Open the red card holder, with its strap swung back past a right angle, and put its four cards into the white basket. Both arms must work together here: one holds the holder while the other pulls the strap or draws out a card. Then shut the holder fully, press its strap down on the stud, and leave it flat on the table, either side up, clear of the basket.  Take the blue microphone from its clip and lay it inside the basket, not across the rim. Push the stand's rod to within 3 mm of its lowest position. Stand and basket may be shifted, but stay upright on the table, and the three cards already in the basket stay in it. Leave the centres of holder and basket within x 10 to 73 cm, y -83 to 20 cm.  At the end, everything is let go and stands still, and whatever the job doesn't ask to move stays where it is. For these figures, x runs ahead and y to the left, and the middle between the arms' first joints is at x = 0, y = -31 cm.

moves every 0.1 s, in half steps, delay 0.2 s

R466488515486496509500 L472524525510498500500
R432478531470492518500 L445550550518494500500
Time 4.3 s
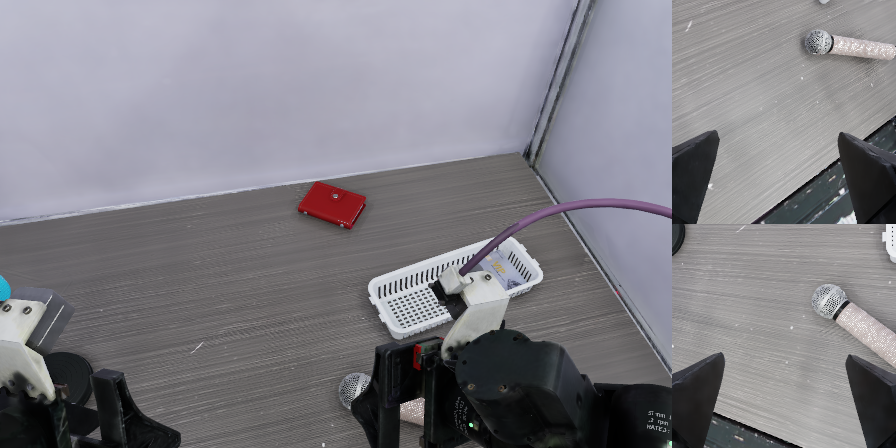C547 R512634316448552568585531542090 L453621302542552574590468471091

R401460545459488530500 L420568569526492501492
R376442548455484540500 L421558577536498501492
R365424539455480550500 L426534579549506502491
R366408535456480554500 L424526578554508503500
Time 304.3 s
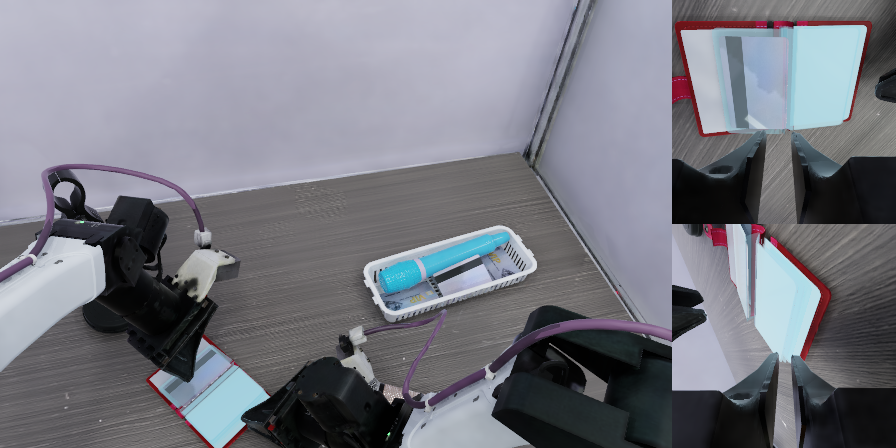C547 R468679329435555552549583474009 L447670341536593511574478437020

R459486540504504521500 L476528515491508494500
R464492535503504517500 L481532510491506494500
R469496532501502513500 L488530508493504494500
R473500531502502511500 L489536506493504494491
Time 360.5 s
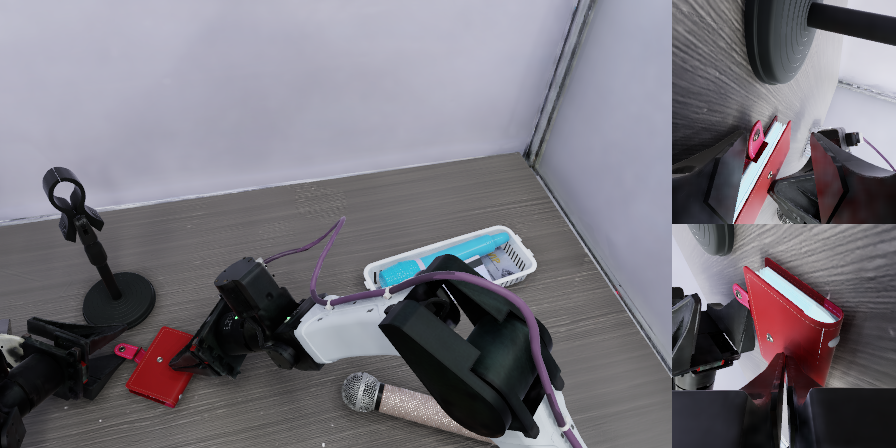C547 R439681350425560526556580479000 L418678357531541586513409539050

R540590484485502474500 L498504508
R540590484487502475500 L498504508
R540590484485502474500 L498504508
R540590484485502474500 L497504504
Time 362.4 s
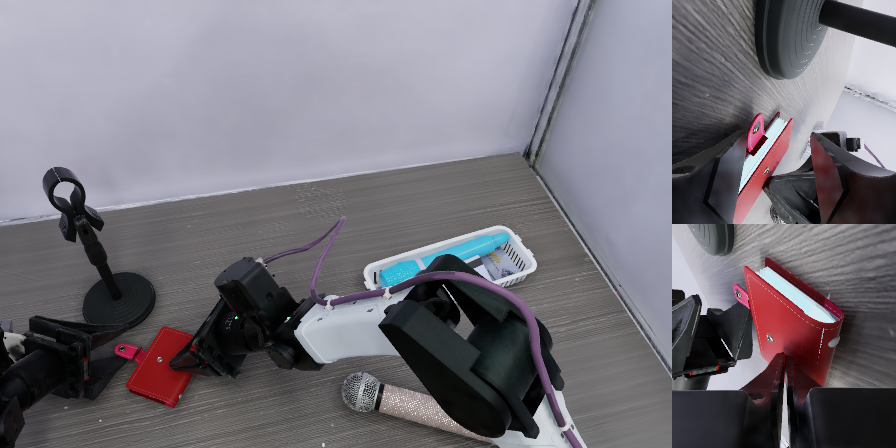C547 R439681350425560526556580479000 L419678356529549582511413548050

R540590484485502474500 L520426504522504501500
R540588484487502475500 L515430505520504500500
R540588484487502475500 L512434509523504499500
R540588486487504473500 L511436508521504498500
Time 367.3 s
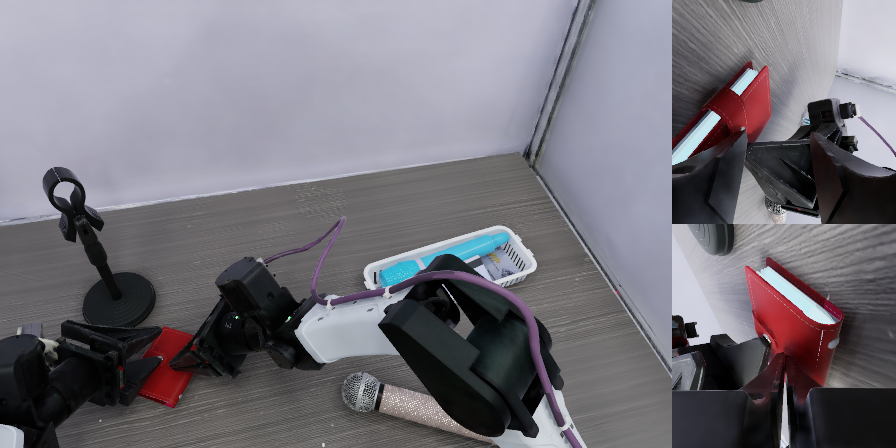C547 R439681350424560526556580479000 L432673353530542586513409540049

R540588484487504473500 L504586460463498500500
R540588484487504473500 L504584460463498502500
R540588484487504473500 L504584462463498502500
R540588484487504473500 L504584462463498502500
R540588484487504473500 L504584460463498502500
R540588484487504473500 L504584462463498502500
R540588484487504473500 L504584460463498502500
R531574486488502477500 L503570468471498502500
R525558489492502482500 L503554474477498501500
R518544492495502487500 L502540482484498501500
R509530494496502491500 L503528486487500501500
R505514497499502496500 L502512492492500500500
R500498498500502498500 L503496496496500499500
R500476498 L503474496
R500454500 L501452496
R511434498500502498514 L499432487
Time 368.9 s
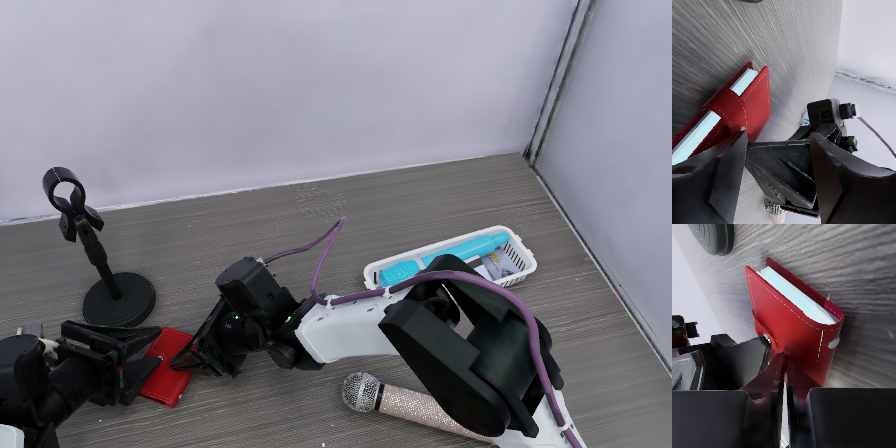C547 R439681350424560526556580479000 L432673353530542585512409540049

R520414494500502498509 L493414484
R537396487502502500527 L486412469
R551386480504500503518 L483420454
R562378478505500507536 L474430437
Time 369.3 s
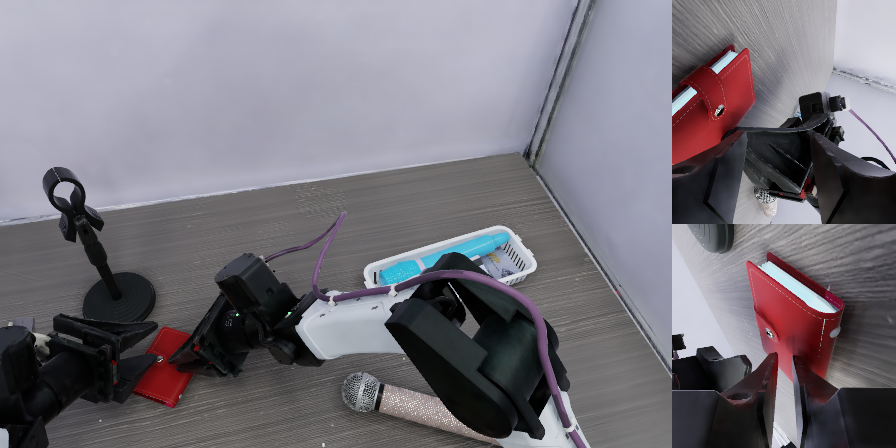C547 R441679349426563525558578477012 L433665350530543585512410542050

R564374485506500509523 L475442425
R544394493508500512516 L486468440494504499500
R523422497506498511500 L498488461494506499500
R505446497504496509500 L507508477492506498500
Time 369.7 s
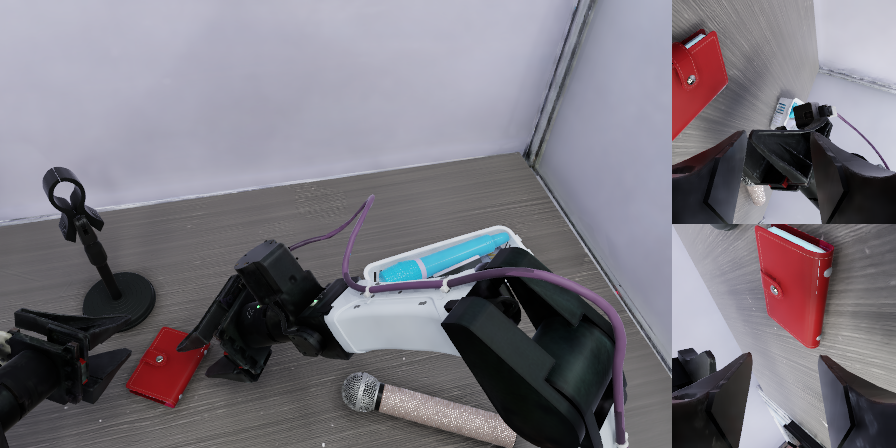C547 R451669346428565526560576476049 L428652343528541587512409539050

R499460494502496509500 L506512483492504498500
R499460494502496509500 L504506489
R497458495504496509500 L504500491
R496458497504498509500 L501496494
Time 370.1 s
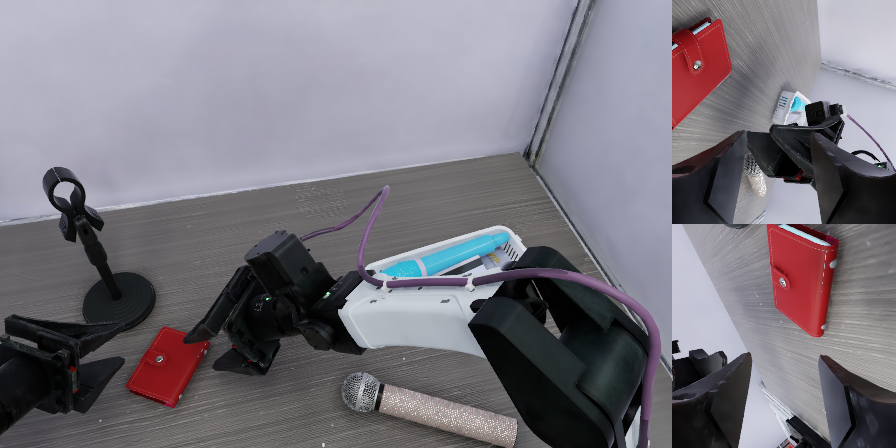C547 R453665346428564527560577477049 L428652340529543586512410541050

R498460500504498509500 L501494496
R498468502503500507500 L500492498
R498484502 L498492500
L498494502
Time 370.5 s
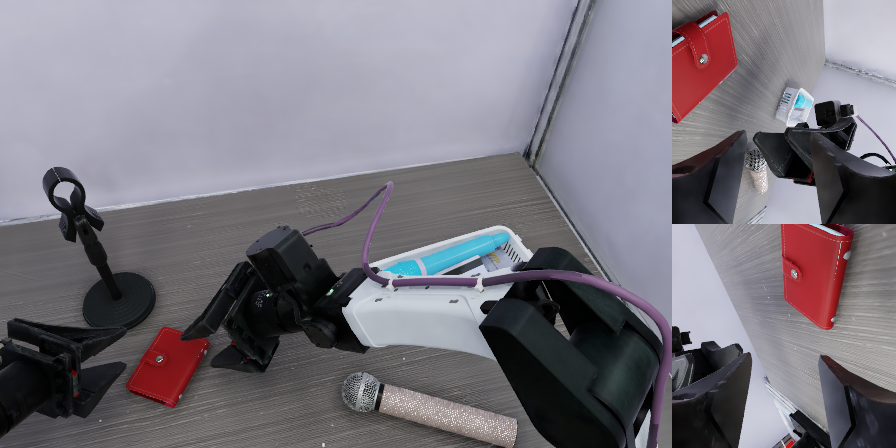C547 R452661345426562526558579478049 L429653339530544584513410543050

R500506502
R500506502
R500506502
R500506502
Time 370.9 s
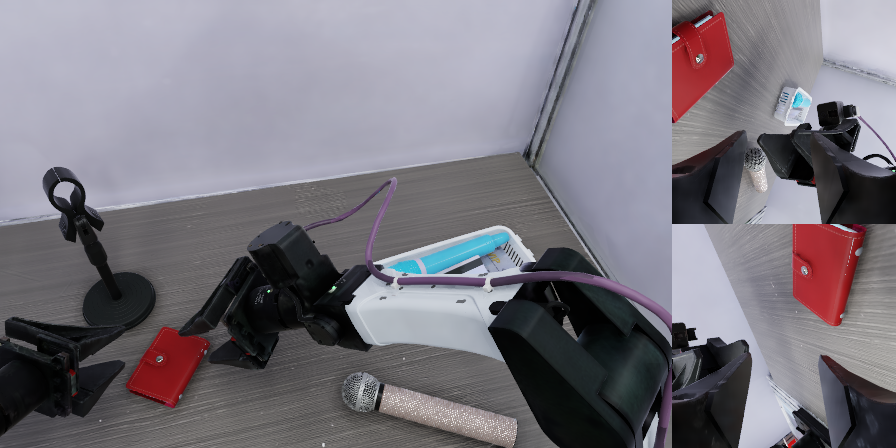C547 R452659345425560527557580479049 L429652339530544585513410542050

R500506502
R500506502
R500506502
R500506502
R500506502
R500506502
R500506502
R498506502
R498506502
R500506502
R500506502
R500506500
R500506500
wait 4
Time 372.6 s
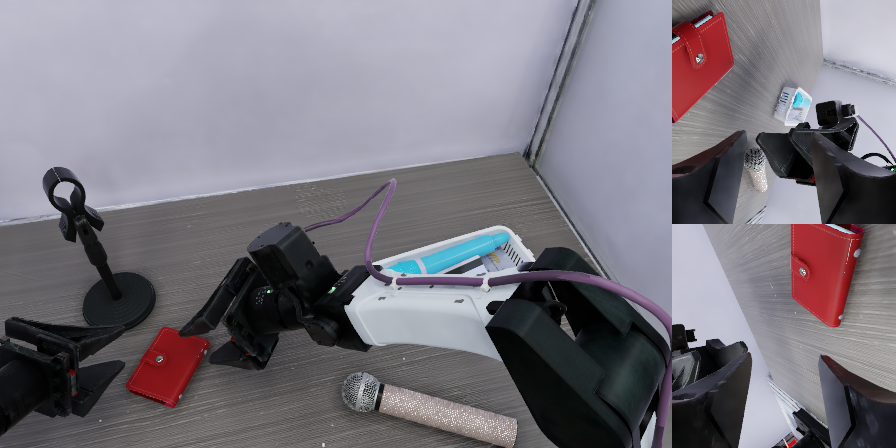C547 R452660345425561527557580479049 L429652339530544585513410542050

hold
hold
hold
hold
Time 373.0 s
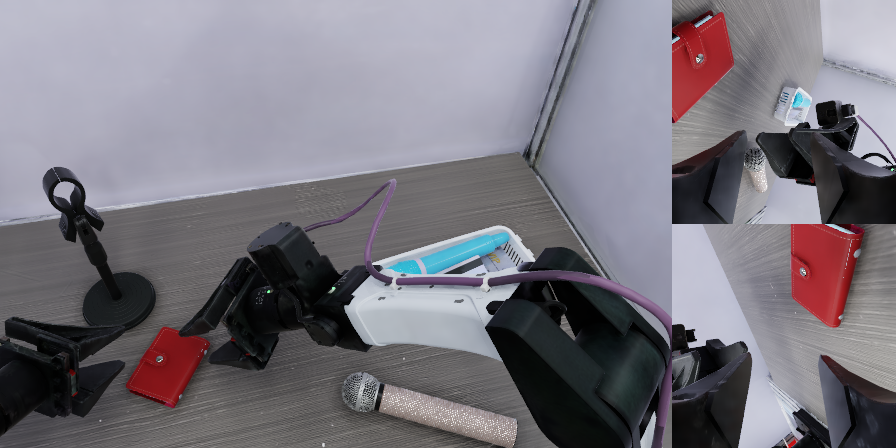C547 R452660345425561527557580479049 L429652339530544585513410542050

done
